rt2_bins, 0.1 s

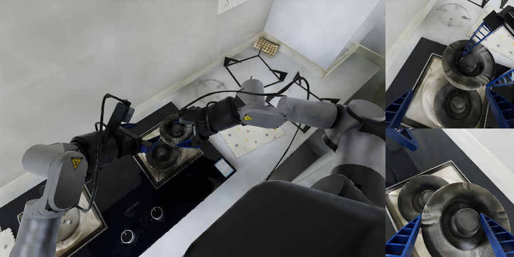R 436 -170 108, 51 57 -65, 82 -56 15, 80. L 477 -70 172, 19 -75 -64, -93 -35 13, 97. Camera 138 11 741, 39 -32 -87, -63 -77 0

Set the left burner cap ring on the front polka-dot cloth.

0 126 117 128 129 127 119 157 126 136 128 129 127 130 9
